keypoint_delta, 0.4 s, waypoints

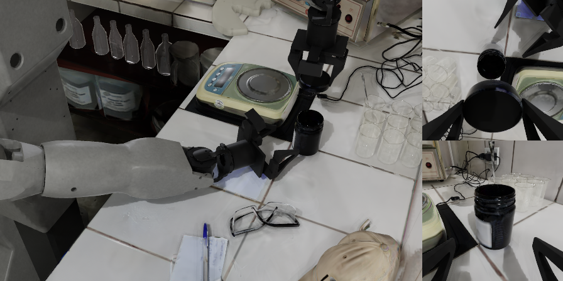R 160 808 824, 88 9 47, 47 0 -88, 89. L 216 658 859, 2 100 0, -94 2 33, 64. Base. Head 0 59. Camera 859, 0 70 71, 100 0 0

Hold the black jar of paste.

R500500499499500505503500497 L509514500533497488457501517 B500500500
